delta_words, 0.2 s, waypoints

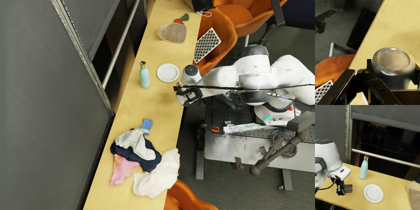R 151 1250 729, -3 98 21, -97 2 -25, 55. Camera 1394, -1 89 45, 100 1 0

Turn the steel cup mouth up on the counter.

R left 35 down 85 near 2 tipaway 8 cw 4 tipleft 3 close 40
